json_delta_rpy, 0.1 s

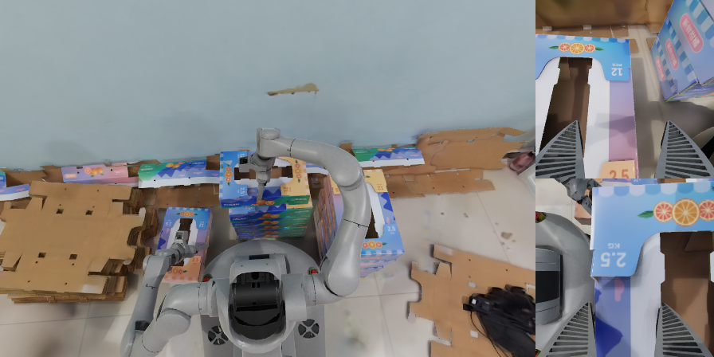R 480 -18 594, -6 13 -99, 100 -2 -7, 93. L 367 330 243, 46 -17 -87, -17 -98 11, 118. Camera -142 -30 1746, 50 -2 -86, -7 -100 -1

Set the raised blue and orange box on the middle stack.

{"right": {"position": {"x": -1.0, "y": -3.4, "z": -3.7}, "rotation": {"roll": -0.1, "pitch": 0.2, "yaw": 0.0}, "grip": 0.73}, "left": {"position": {"x": 0.6, "y": -0.5, "z": -2.0}, "grip": 1.00}}
